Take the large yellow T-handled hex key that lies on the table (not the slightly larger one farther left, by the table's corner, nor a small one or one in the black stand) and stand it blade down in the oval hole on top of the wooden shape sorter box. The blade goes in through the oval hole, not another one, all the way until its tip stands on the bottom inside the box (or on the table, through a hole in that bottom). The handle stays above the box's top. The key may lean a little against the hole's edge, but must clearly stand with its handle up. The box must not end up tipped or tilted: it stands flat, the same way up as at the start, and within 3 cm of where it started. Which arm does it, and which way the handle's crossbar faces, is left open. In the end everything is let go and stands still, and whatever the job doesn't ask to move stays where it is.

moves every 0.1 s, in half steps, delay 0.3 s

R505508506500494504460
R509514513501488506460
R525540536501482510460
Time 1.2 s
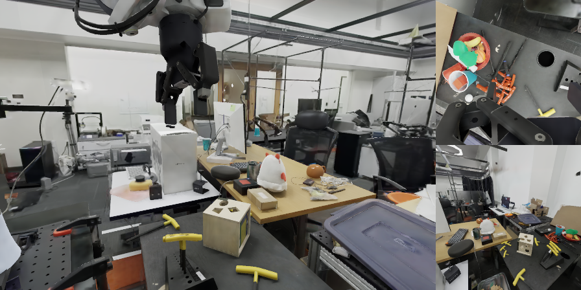C512 R488510336505596472433524570086e373414321

R543562554501478512467
R563590577501476512476
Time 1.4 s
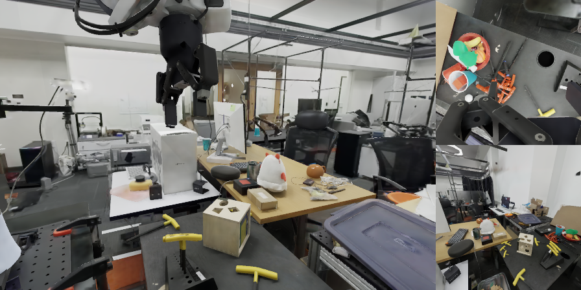C512 R488511336505596472432524569078e374414321

R576608589501476514486
R585620597501478514495
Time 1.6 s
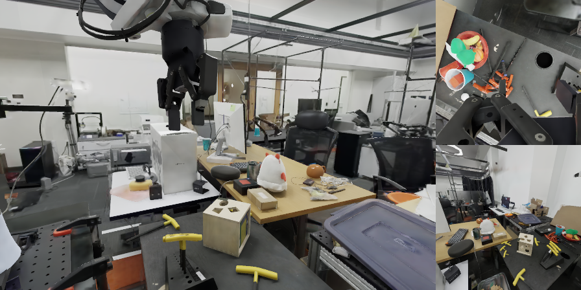C512 R489513338505596472429523566059e376414322

R589624598501480514500
R591626598501482514500
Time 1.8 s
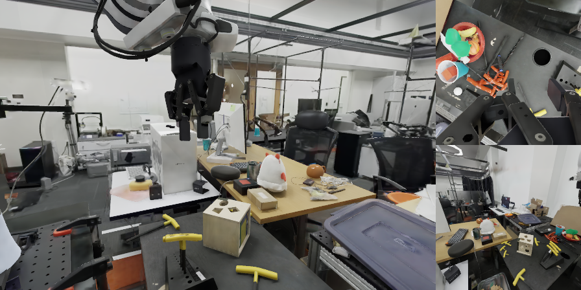C512 R492519343504596472424521562042e383413325

R591626598501482512500
R591626598501482512500
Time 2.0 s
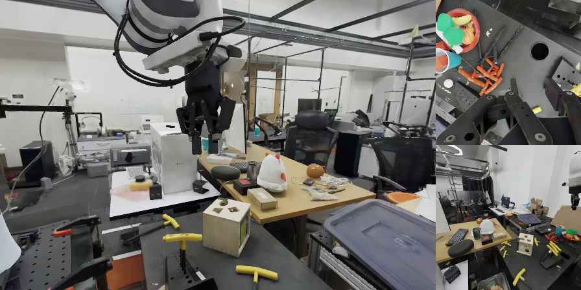C512 R497528350503596473421519558040e393413330

R589626598501484510500
R589628596501484510500
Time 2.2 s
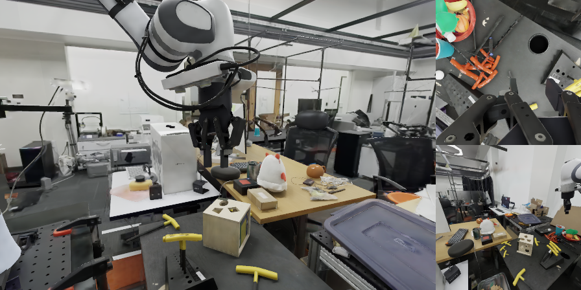C512 R502537357501596473418516554040e404415337

R589630596501484510500
R587632595501482510500
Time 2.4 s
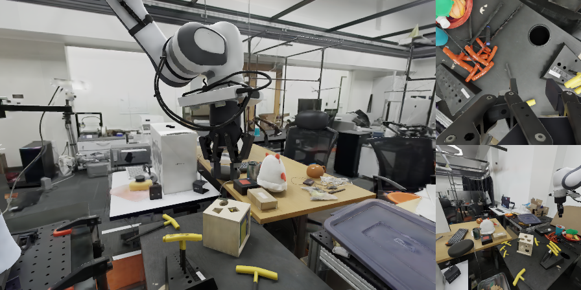C512 R508546364500596473415514551040e414419343

R587636593501482510500
R585640591501482510500
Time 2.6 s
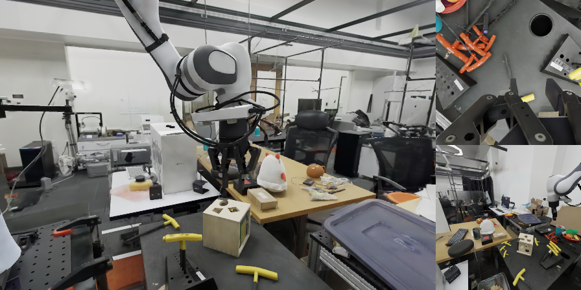C512 R513555371499596473413513547040e423424350

R584642589503480510500
R577636577503480512500
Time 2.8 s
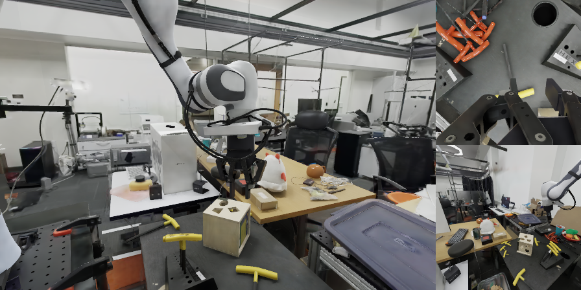C512 R518565378498596472411511544040e431431355

R570630568503482512500
R557610549503484512500
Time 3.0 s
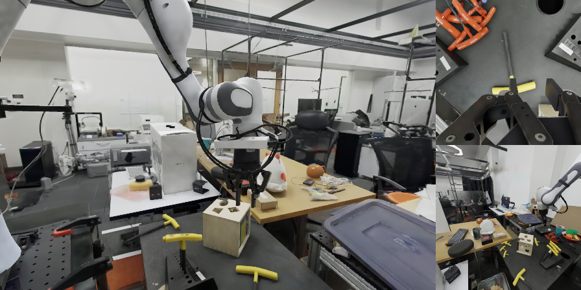C512 R522575384497596472409508540040e439439360

R543594536501484512500
R530568521501488510500
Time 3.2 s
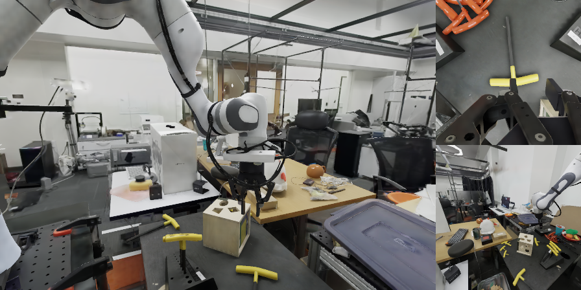C512 R527585389496596472406506535040e445448364

R521550512503490510500
R514528505503492508500
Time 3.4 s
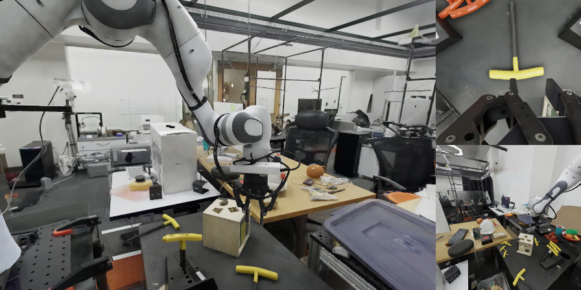C512 R530593393496596472405505531040e449457367

R510514501503496508500
R506504499503498506500
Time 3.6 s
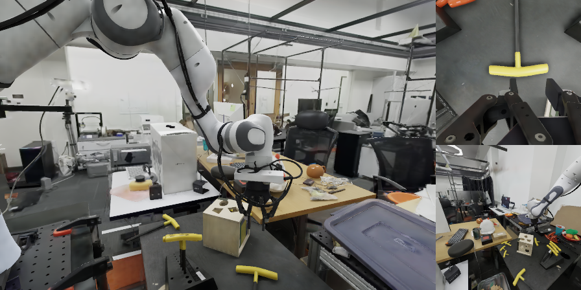C512 R532599395495596472404503528040e452463369

hold
hold
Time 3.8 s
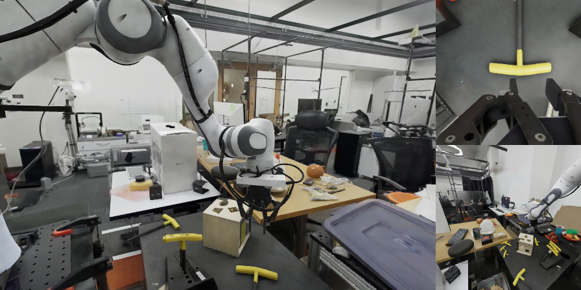C512 R533602395495596472403502526040e453465369

hold
hold
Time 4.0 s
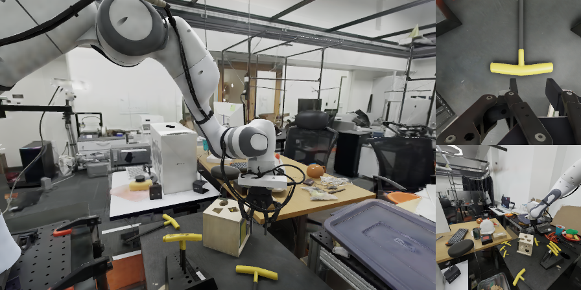C512 R534602395495596472403502526040e453466369

hold
hold
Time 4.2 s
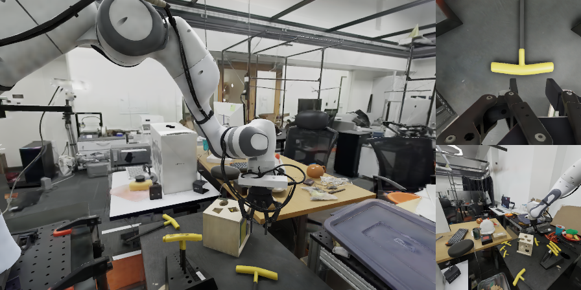C512 R534602395495596472403502525040e453466369

hold
hold
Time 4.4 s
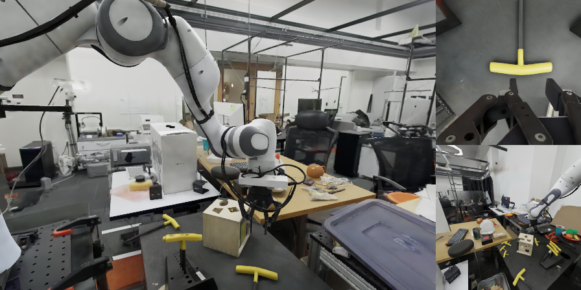C512 R534602395494596472403501525040e453466368

hold
hold
